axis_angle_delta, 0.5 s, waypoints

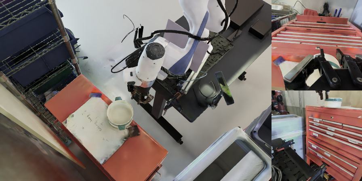R 571 92 60, 23 -5 -97, -14 99 -9, 32. Camera 864 417 1030, -30 -33 -89, -75 66 0

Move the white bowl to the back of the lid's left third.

position: 8.8 -5.4 5.4; rotation: 0.52 0.21 0.83 7.7; gripper: 4.0
